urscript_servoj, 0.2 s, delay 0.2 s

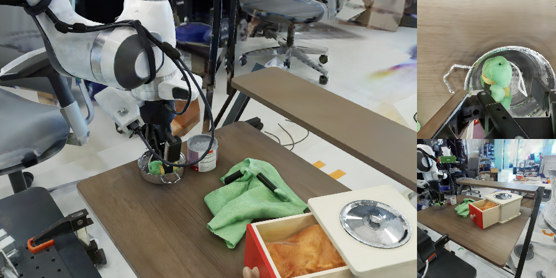R joints 20 38 3 -116 -6 155 27, 545 235 21, 1 0 -100, -1 100 0, 53. Camera 235 -422 546, 46 70 -54, 84 -55 0
servoj([0.3489, 0.6578, 0.0465, -2.0212, -0.0994, 2.6980, 0.4671])
rq_move(103)

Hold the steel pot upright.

servoj([0.3423, 0.6613, 0.0467, -2.0200, -0.1030, 2.6912, 0.4542])
rq_move(61)
